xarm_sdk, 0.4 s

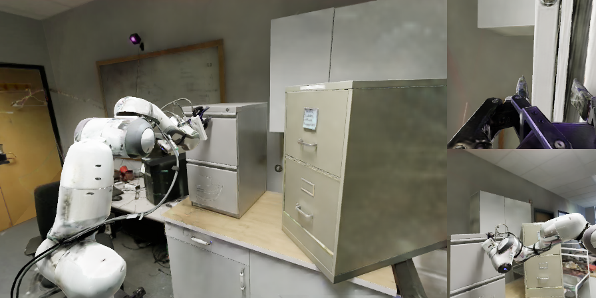R 808 184 650, 90 -15 41, 41 1 -91, 56. Camera -180 -548 744, 81 53 -24, 54 -84 -4
arm.set_servo_cartesian([807.7, 183.8, 649.8, -65.8, 3.8, -97.5])
arm.set_gripper_position(541)

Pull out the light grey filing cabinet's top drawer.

arm.set_servo_cartesian([824.3, 185.1, 651.1, -65.7, 3.7, -97.4])
arm.set_gripper_position(535)
